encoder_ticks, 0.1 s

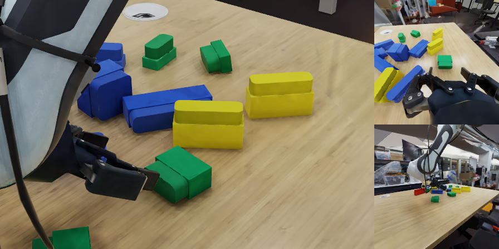R joints 16 42 18 -102 -47 92 -22, 489 114 67, -15 -81 -57, -98 18 0, 88. Camera 111 500 464, 51 -67 -54, -80 -61 0
2228,2522,2253,892,1510,3090,1795,88

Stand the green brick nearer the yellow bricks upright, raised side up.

2201,2496,2243,822,1494,3138,1806,88
